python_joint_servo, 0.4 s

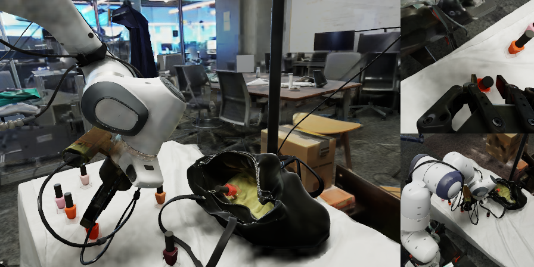R joints 6 21 -3 -129 26 118 18, 394 105 66, -48 34 -80, 58 81 0, 38. Camera 319 -477 421, 51 80 -31, 84 -55 -4
arm.servo_j([0.106, 0.367, -0.048, -2.253, 0.457, 2.053, 0.320])
arm.gripper.move(0.038)

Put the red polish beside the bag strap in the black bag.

arm.servo_j([0.099, 0.368, -0.044, -2.249, 0.456, 2.048, 0.322])
